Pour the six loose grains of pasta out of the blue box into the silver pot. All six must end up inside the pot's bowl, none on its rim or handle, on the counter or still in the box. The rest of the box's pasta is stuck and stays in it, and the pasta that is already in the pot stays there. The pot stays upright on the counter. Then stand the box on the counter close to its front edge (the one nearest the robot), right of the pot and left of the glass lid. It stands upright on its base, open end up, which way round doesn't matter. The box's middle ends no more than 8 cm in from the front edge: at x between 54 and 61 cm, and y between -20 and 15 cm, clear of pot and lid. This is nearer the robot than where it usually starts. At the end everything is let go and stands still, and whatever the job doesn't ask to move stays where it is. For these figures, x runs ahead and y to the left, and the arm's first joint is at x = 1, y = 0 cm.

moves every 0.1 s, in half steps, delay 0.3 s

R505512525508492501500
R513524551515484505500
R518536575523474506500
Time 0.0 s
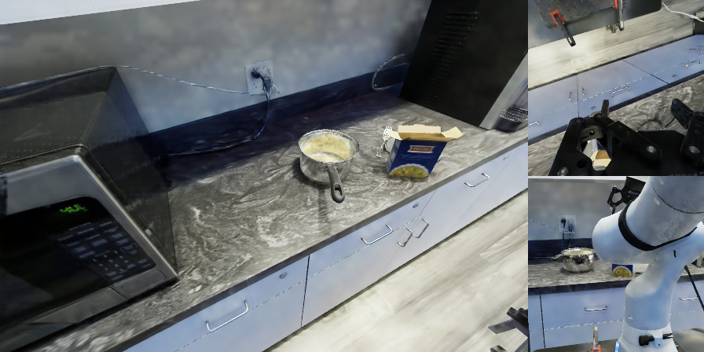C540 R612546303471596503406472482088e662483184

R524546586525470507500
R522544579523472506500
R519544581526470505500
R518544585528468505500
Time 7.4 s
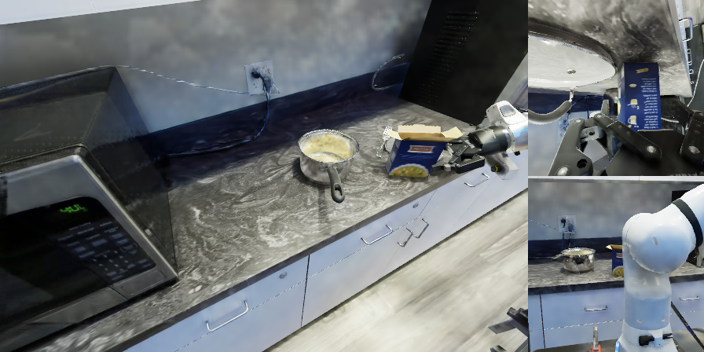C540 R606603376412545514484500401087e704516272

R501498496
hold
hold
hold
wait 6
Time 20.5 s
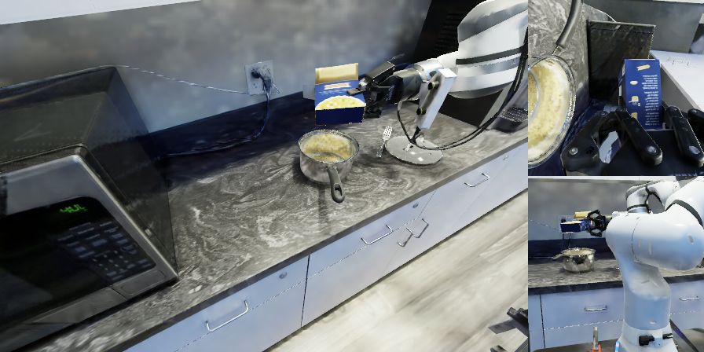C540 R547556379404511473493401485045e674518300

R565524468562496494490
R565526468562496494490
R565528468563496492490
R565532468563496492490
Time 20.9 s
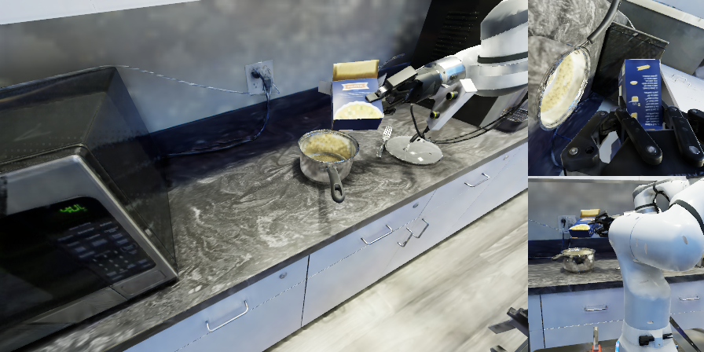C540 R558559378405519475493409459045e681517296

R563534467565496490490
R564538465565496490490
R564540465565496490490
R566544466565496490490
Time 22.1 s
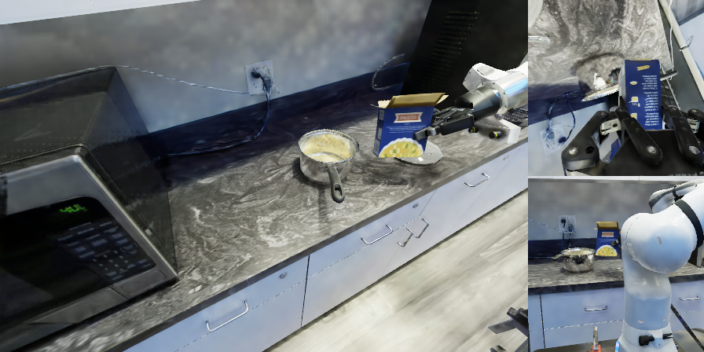C540 R589579373410544494492471405045e701516276

R520558481538496501490
R509554483530498504490
R501544486522500504490
R494536489516500503490
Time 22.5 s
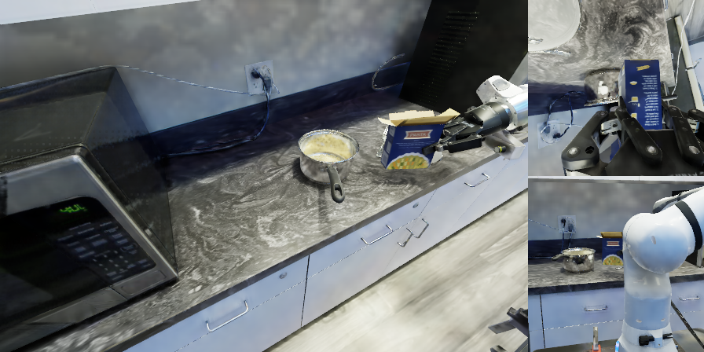C540 R596588371412547500494488401045e706519271

R492528490514500503490
R491522492514500503490
R489514494512500502490
R489512494512500502490
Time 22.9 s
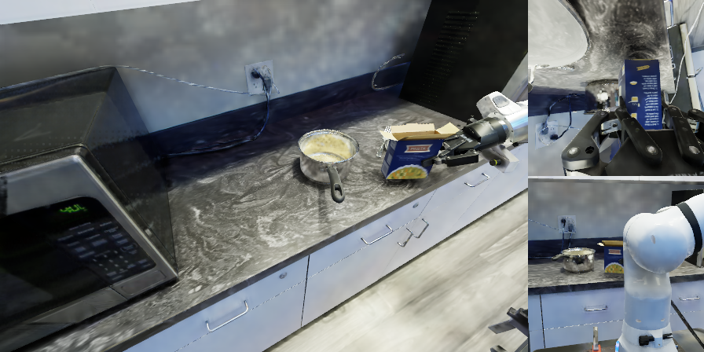C540 R598597370411546502495494400045e708524270

R489512496512500500490
R489514496512500500490
R489516496512500500490
R489512496512500502490
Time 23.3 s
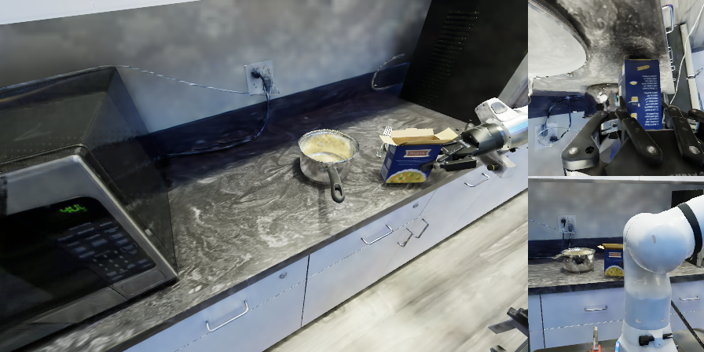C540 R598600369411546502495495400045e708526271

R491508496512500502490
R491508496510500500490
R491506496510500500490
R493506497510500500490
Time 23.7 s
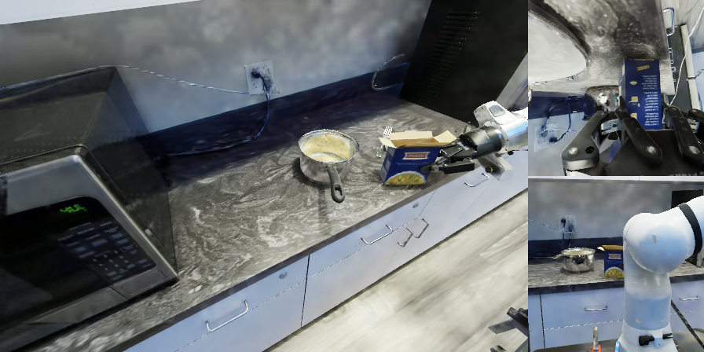C540 R598601369411545502495495400045e708527271

R493506497510500500490
R493506497508500500490
R493504495506500499490
R495504495
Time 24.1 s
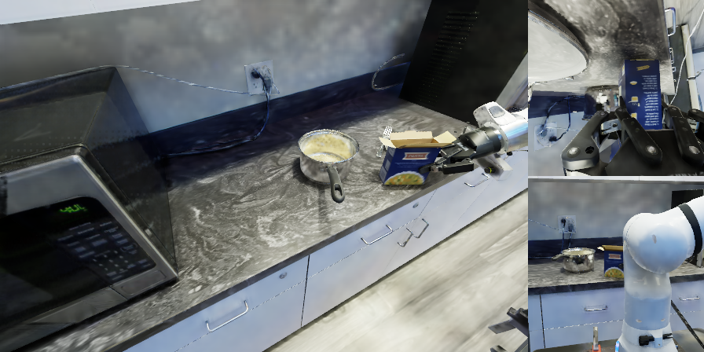C540 R598602369411545503495497400045e708528271

R497504495
R499502494
R501502494
R501502494
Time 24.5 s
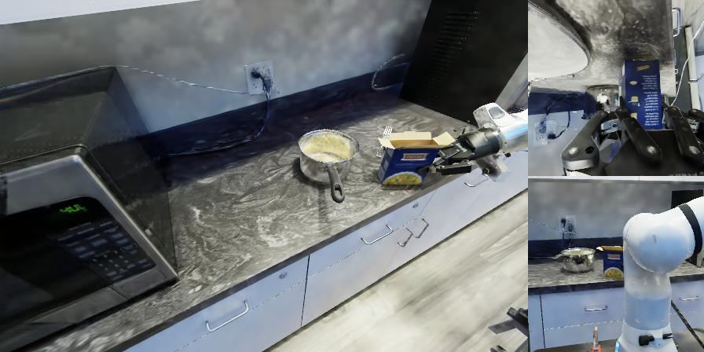C540 R597602369411545505495500400045e708528271

R501502494
R501502494
R501502494
R501502494
R501502494
R501502494
R501502494500500500540
R503502494500500500540
R503502494500500500540
R507496497498500500535
R512490502500500500526
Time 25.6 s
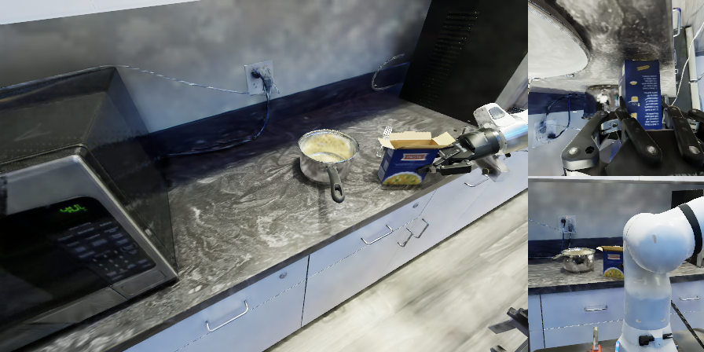C540 R597602369411545505495500400049e709528271

R518486503500500500516
R536476503500500500507
R551468501
R576448498
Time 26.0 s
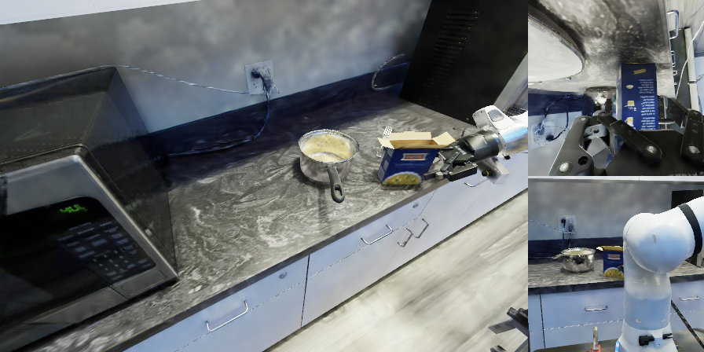C540 R596603368411545504495500400080e709528271

R595434494
R609416492
R613408493
R583428493
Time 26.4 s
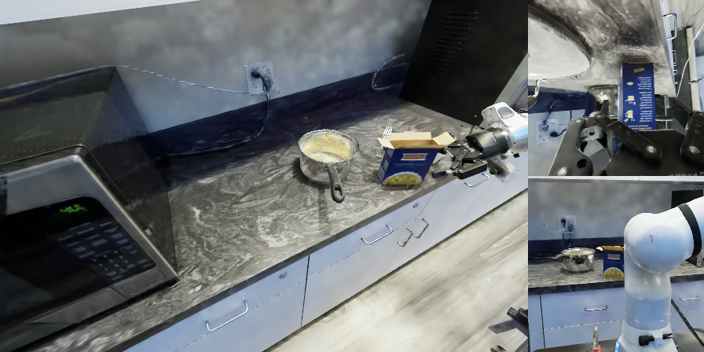C540 R602600369411545506494501400087e710528267

R576448498495500495500
R500500500500500500500
R500500500
R503494505
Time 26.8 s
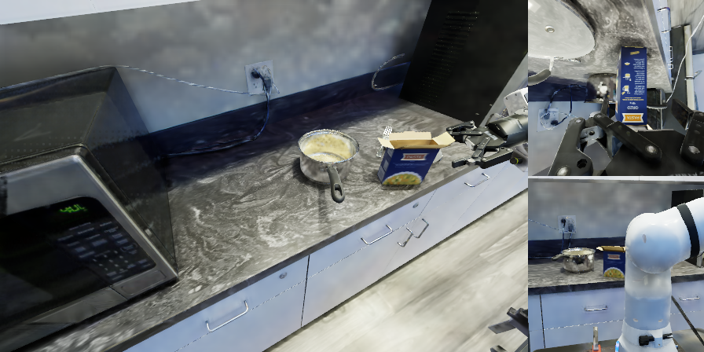C540 R608592368410543505496503400087e713526261

R503494505
R503494505
R503494505e489470506
R503494505e477444512
R503494505e464418518
R506500503e450394525
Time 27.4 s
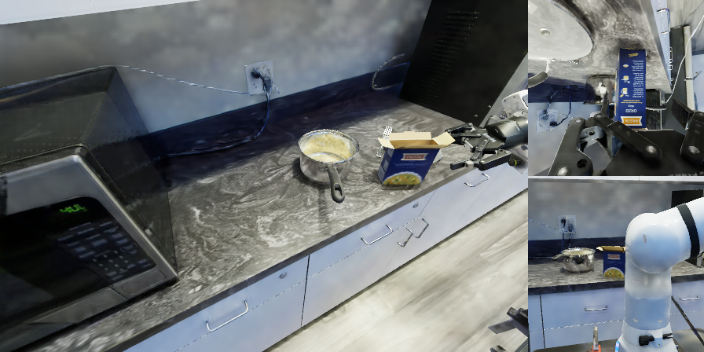C540 R608593367410543505496503400087e713526262

R506504503500500492500e446392526
R504504503500498490500
R504504501500498490500
hold
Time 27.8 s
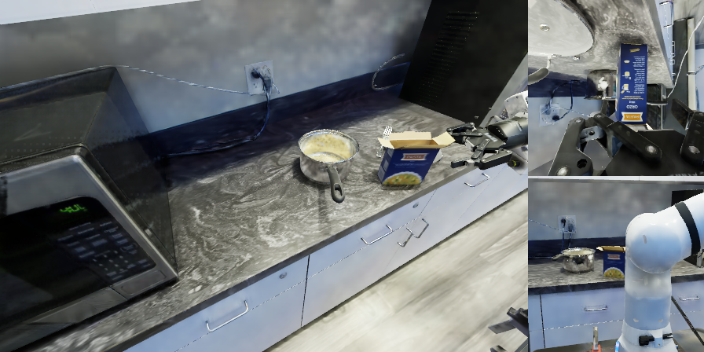C540 R608592368408539506495503400087e710520263

hold
R502502498499500508500
R498500498498500510500
R496496497498500510500
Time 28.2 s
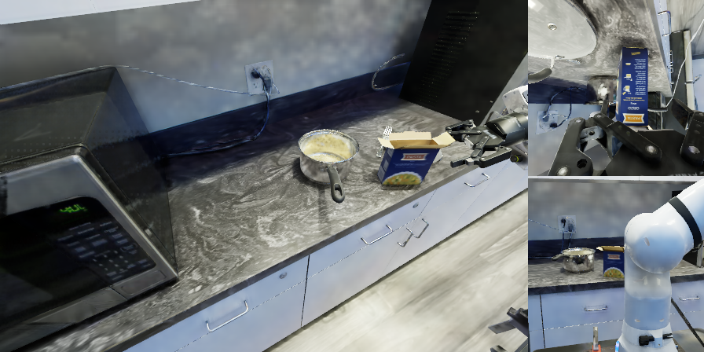C540 R608592368412546505496504400087e704509265

R492490500500500508500
R491488502500500508500
R493490503501500506500
R495490503
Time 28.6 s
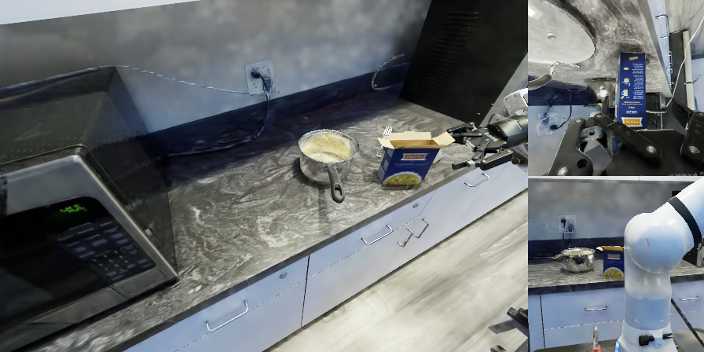C540 R609594368411546505496503400087e704509265

R498492502
R500494500
R502496498
R503498496
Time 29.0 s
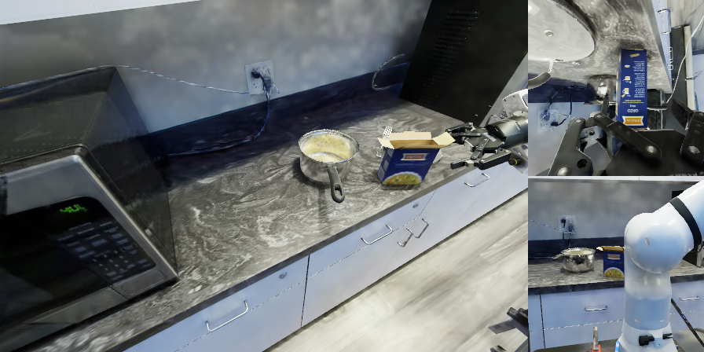C540 R608593368410543505496502400087e705511266

R503500496
R503504494
R503504494
R501506494
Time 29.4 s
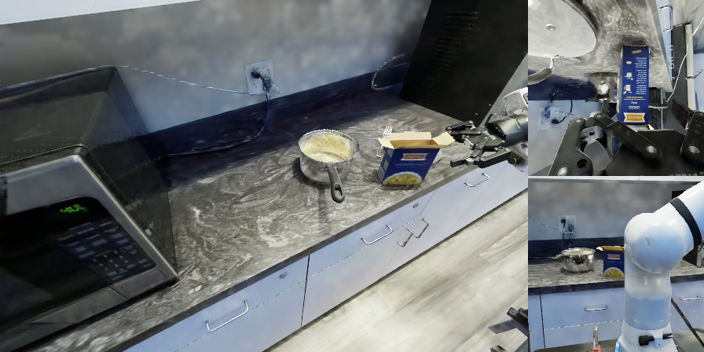C540 R608592369409542505496503400087e705512265

R501506496
R501506496
R499504496
R499504496
R501504496
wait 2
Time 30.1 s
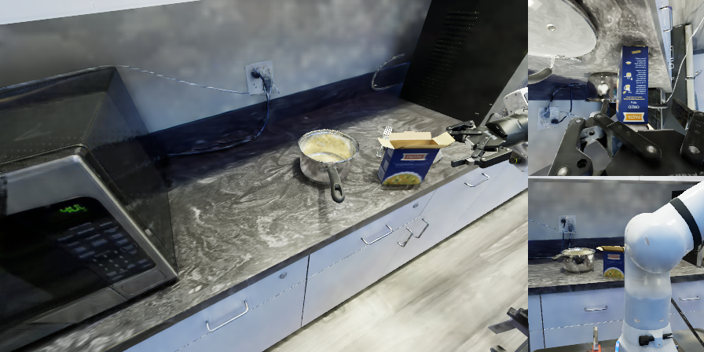C540 R608592368410542505496503400087e705512265

hold
hold
hold
hold
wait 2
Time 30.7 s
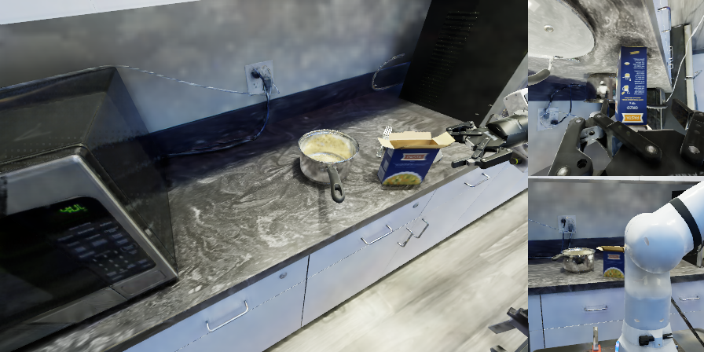C540 R608592368410542505496503400087e705511265

done
